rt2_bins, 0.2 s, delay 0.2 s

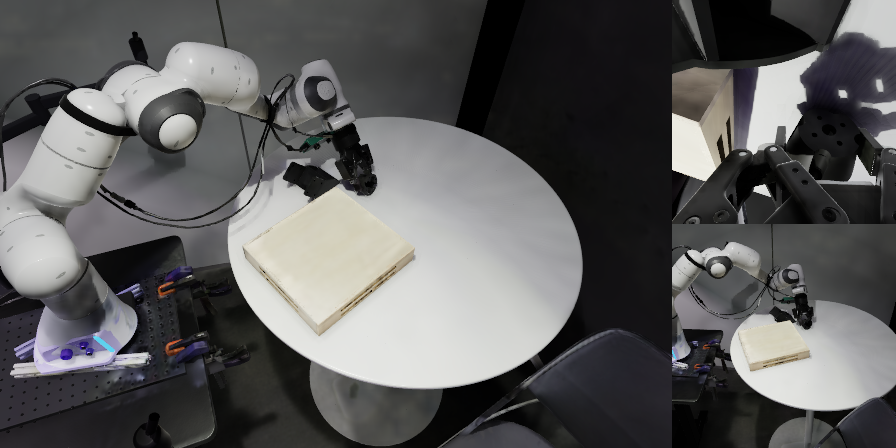R 727 120 24, 19 -61 -77, 80 55 -24, 58. Camera 341 -648 837, 24 61 -75, 93 -36 0

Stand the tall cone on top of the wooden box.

0 127 128 145 128 128 128 201
